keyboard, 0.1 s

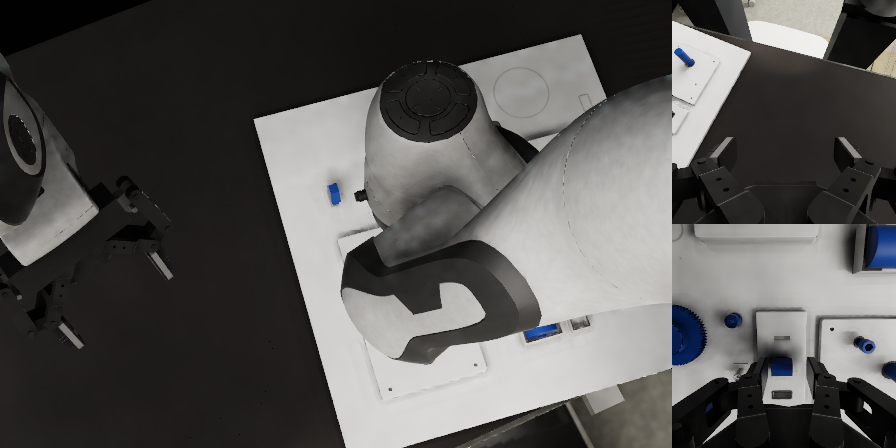R 72 971 292, 2 100 -1, 27 -2 -96, 36. L -184 828 193, 30 88 -37, -77 0 -64, 85. Camera 1017, 0 95 30, 100 0 0

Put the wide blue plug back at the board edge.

R> r1
